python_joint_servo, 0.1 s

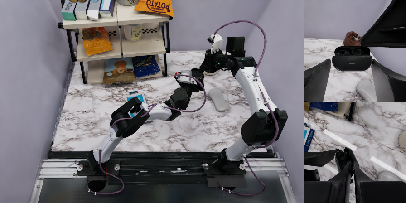R joints 4 93 91 -39 -27 -13, 428 -203 258, 64 51 -57, 55 -83 -13, 4. L joints -59 128 83 61 -35 -14, 401 -173 217, 90 -38 23, -44 -81 38, 69. Camera -184 54 959, 50 -1 -86, -1 -100 1
right.servo_j([0.070, 1.619, 1.595, -0.678, -0.477, -0.235])
right.gripper.move(0.004)
left.servo_j([-1.021, 2.229, 1.447, 1.065, -0.603, -0.247])
left.gripper.move(0.069)

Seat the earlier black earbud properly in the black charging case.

right.servo_j([0.074, 1.620, 1.592, -0.691, -0.500, -0.228])
right.gripper.move(0.005)
left.servo_j([-1.023, 2.227, 1.444, 1.049, -0.587, -0.252])
left.gripper.move(0.028)
